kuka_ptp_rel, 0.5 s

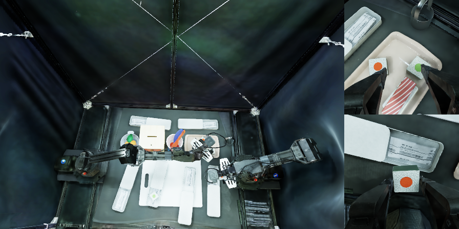R joints 12 -36 59 0 58 -1, -39 -300 97, -3 12 -99, 97 24 0, 38. L joints 4 58 -52 38 49 -56, 138 -233 82, 50 -56 -67, -74 -67 0, 52. Camera -212 -6 1234, 43 0 -90, 3 -100 2

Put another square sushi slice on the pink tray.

R: PTP_REL {A1 10.59, A2 -7.52, A3 -3.63, A4 -2.47, A5 11.13, A6 13.75}
R: GRIP(25.9)
L: PTP_REL {A1 -6.09, A2 -4.95, A3 9.47, A4 5.08, A5 -4.32, A6 -7.28}
L: GRIP(52.1)
